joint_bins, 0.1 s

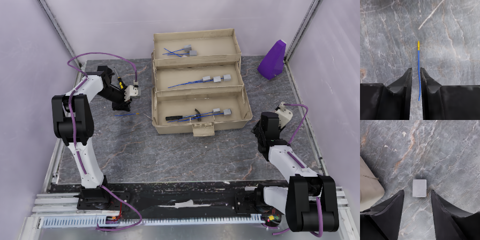R joints 1 66 24 2 22 29, 298 -344 71, 72 -35 -60, -54 -82 -17, 40. L joints 3 118 88 -55 35 86, 408 254 58, 10 -58 -81, -99 -10 -5, 10. Camera -166 -18 943, 50 3 -86, 2 -100 -2

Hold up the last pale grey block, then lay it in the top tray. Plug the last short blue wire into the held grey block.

127 132 127 130 127 128 113 128 129 127 129 128 128 28
